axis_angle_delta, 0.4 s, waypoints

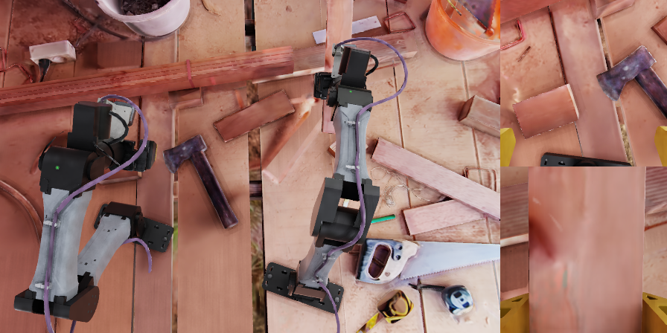R 510 -145 109, 53 12 -84, 28 -96 4, 63. L 168 255 217, 41 5 -91, 14 -99 0, 93. Camera 32 -79 1097, 20 7 -98, 32 -95 0

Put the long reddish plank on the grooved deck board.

right position: 4.5 0.7 -1.7; rotation: -0.18 0.49 0.85 8.1; gripper: 2.2
left position: 0.0 0.0 0.0; gripper: 9.3
